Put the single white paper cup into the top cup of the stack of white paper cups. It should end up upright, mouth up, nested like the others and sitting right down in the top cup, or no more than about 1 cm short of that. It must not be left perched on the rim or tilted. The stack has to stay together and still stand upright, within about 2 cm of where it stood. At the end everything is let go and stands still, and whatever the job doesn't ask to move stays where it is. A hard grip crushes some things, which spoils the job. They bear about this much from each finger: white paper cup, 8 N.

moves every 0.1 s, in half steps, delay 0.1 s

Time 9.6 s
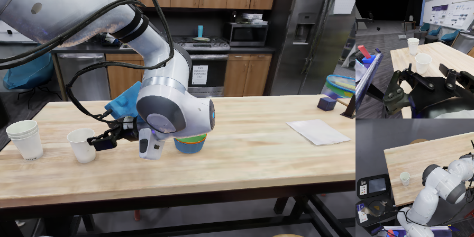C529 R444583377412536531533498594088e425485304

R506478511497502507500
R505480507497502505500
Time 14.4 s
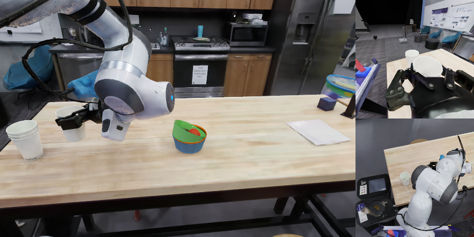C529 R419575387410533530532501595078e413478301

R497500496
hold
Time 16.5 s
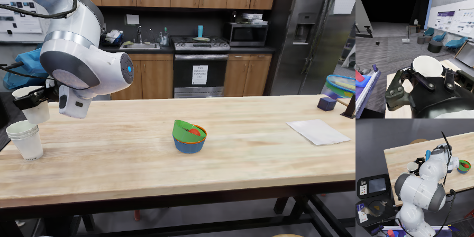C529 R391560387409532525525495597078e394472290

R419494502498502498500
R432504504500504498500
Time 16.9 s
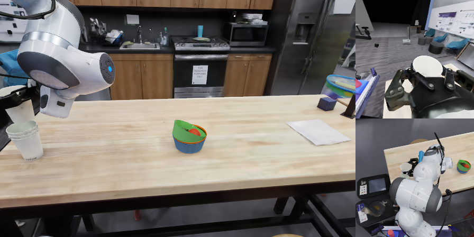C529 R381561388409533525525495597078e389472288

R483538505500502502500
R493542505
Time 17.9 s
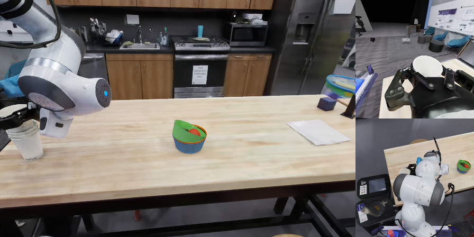C529 R379576387409533526526496596078e395473294

R495520509502498502500
R495520507
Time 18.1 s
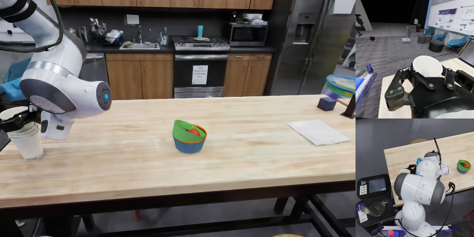C529 R379578387409533526526497597078e396473295

R497520507
R497520507
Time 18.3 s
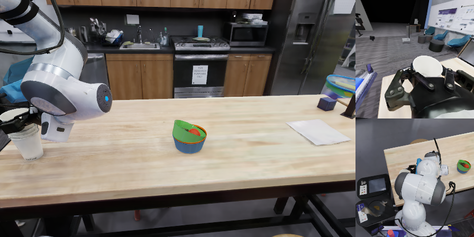C529 R379579387409533526526497597078e396474296

R497518507
R497512507
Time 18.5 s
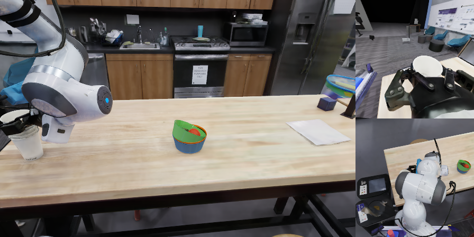C529 R379581387409533526526497597078e397474297

R497508507
R497504507
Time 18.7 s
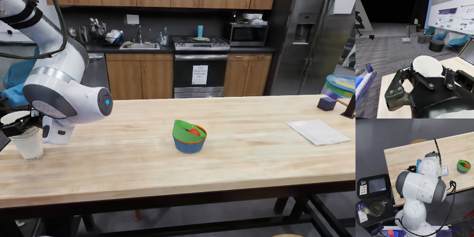C529 R379581387409533525526497597078e397474297

R497504507
R497502509
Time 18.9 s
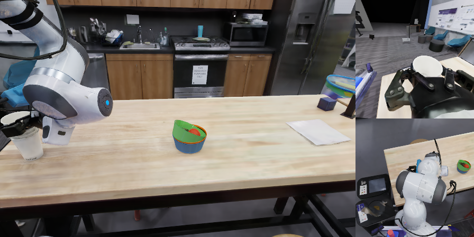C529 R379581387409533525525496597078e397474297

R499500508
R501498508
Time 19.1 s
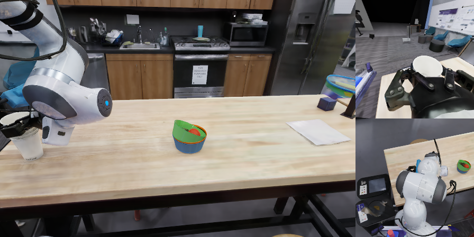C529 R378582387409533525525496597078e398474298

R503498506
R505498503
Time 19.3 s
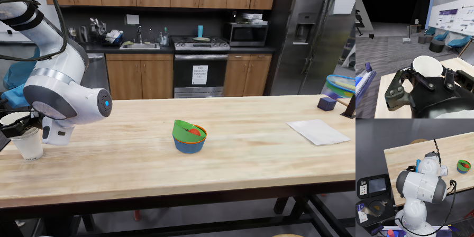C529 R378582388409532525525496597078e398474298

R504498501
hold
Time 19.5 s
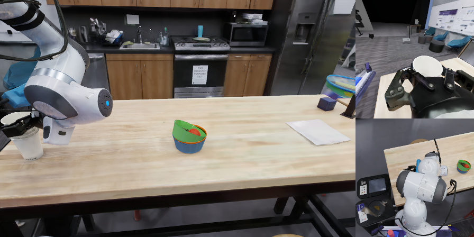C529 R379582388409532525525495597078e398474298

hold
hold
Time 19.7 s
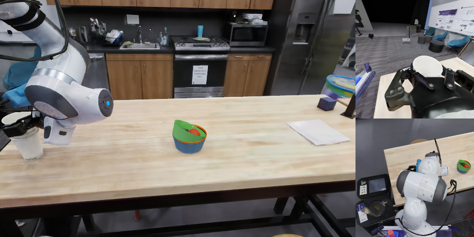C529 R379582388409532525525495597078e398474298

hold
hold
R500498498500498500511
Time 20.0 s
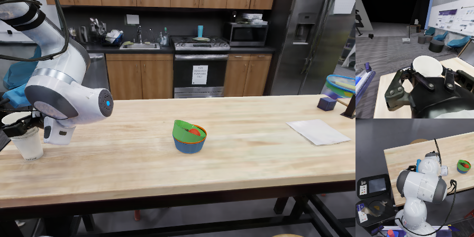C529 R379582388409532525525495597078e398474298

R500498498500498500511
R500496498500498500508
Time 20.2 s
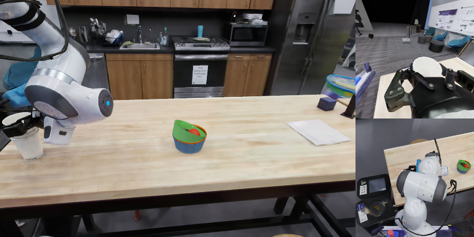C529 R379582388409532525525495597088e398474298

R500496498
R515486491
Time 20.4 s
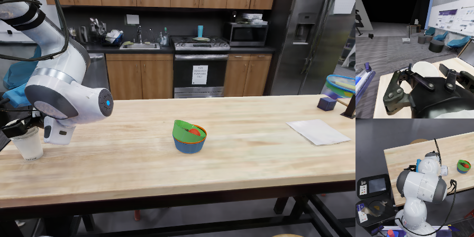C529 R379582388409532525525495597088e398474298

R531478482498496500500
R552462475
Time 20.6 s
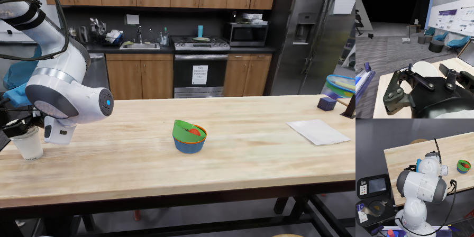C529 R380581388409532526525495597088e398474298

R570450469
R576438470
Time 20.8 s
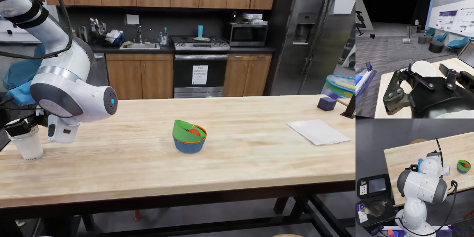C529 R385579387408531525524494597088e399474298

R573428475496500499500
R561426477
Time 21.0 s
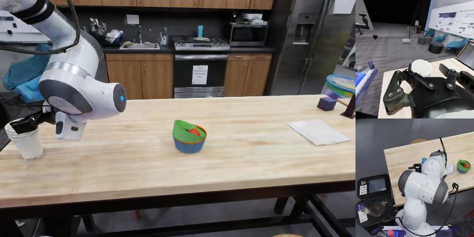C529 R391574386408531526525493597088e400474296

R549428477494500499500
R527450479492498499500
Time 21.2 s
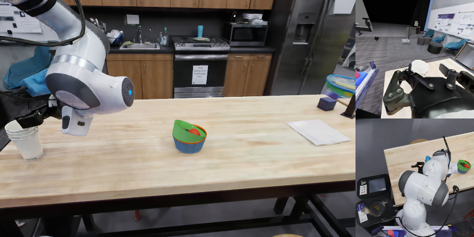C529 R395569386409531527526492596088e399474295

R513470481492498499500
R501486484492498499500
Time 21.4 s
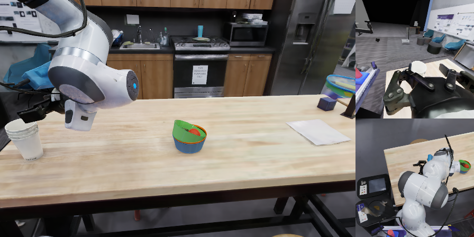C529 R397566385409531527526492596088e399473294

R497492484492498499500
R497492484492498499500
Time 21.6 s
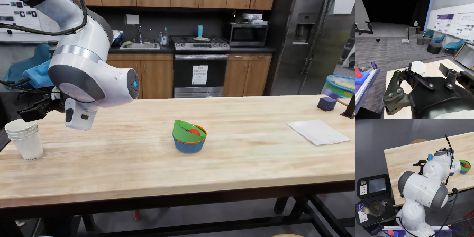C529 R397566385409531527526492596088e398473294

R497492484492498499500
R500492488494498499500
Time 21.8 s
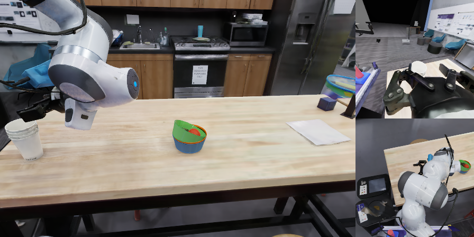C529 R397566384408531526525494597088e398473293

R501492492
R499494496
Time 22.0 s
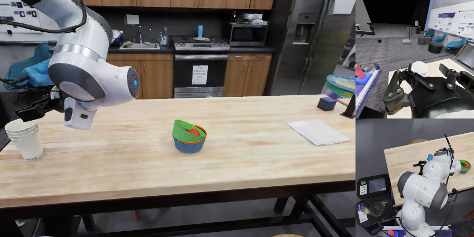C529 R397566383408532525525495597088e398473293

hold
hold
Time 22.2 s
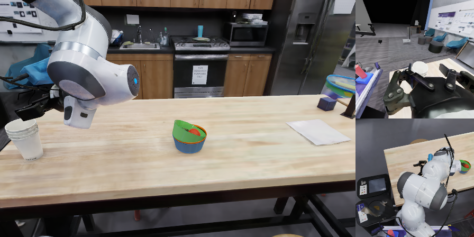C529 R397565383409532525525496597088e397473292

R496502501
R498504500
